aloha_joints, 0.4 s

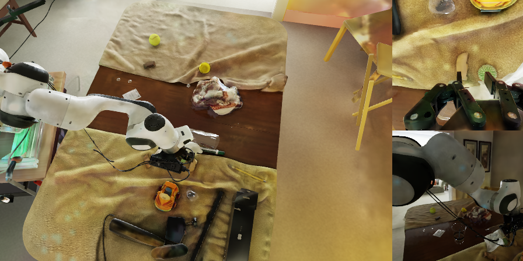R joints -42 63 30 -69 -34 139 -71, 768 -284 83, 27 -3 -96, -88 41 -26, 44. Camera 785 -743 1252, 3 46 -89, 100 -7 0
[-0.728, 1.100, 0.531, -1.206, -0.589, 2.432, -1.234, 0.50]

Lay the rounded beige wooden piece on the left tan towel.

[-0.705, 1.175, 0.541, -1.094, -0.590, 2.418, -1.292, 0.49]
